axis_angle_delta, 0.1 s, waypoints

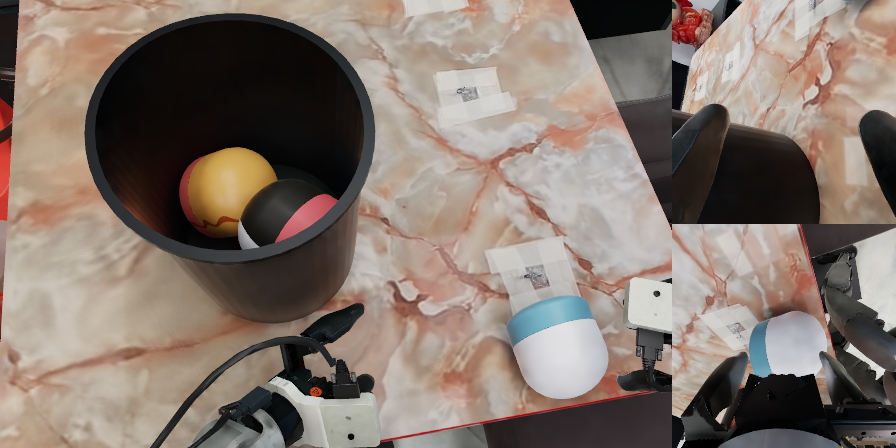R 171 -376 372, 25 33 -91, -89 44 -9, 73. L 227 -88 397, 45 -77 -45, -69 2 -73, 73. Camera 64 -22 1044, 42 -11 -90, -24 -97 0

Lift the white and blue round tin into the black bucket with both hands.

right position: -1.7 -1.6 -0.6; rotation: -0.32 0.77 -0.55 4.5
left position: 0.0 0.2 -1.5; rotation: 0.87 0.01 0.50 1.9; gripper: 7.3
